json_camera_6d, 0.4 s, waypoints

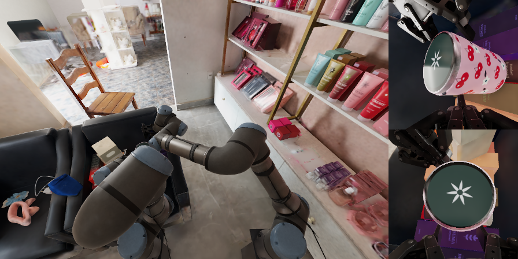R -280 127 1004, -39 76 51, -41 -65 64, 57. L -374 164 966, 8 -14 99, 31 94 10, 0. Camera 945, -3 -70 -72
{"right": {"position": [-0.280, 0.127, 1.004], "rotation": [-0.822, -0.043, -0.568, -0.411, -0.645, 0.644], "gripper": 0.057}, "left": {"position": [-0.374, 0.164, 0.966], "rotation": [0.947, -0.298, -0.122, 0.311, 0.945, 0.104], "gripper": 0.000}}

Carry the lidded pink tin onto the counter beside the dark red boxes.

{"right": {"position": [-0.285, 0.101, 0.969], "rotation": [-0.820, -0.050, -0.570, -0.409, -0.645, 0.646], "gripper": 0.056}, "left": {"position": [-0.372, 0.136, 0.939], "rotation": [0.945, -0.302, -0.126, 0.315, 0.944, 0.102], "gripper": 0.000}}
